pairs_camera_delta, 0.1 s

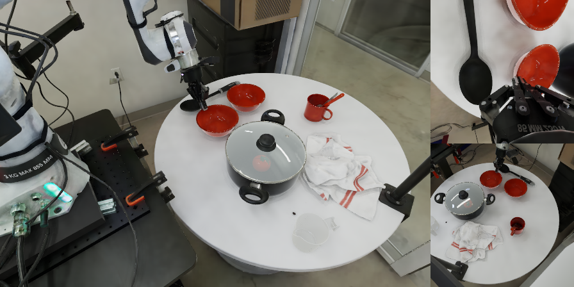R -45 -143 962, 30 84 44, 60 19 -78, 5. Camera 690, -3 -66 -75

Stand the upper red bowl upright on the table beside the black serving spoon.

position x=-1 y=+3 z=+10 rotation rx=+0.5 ry=+0.5 rz=-1.4 grip=-5
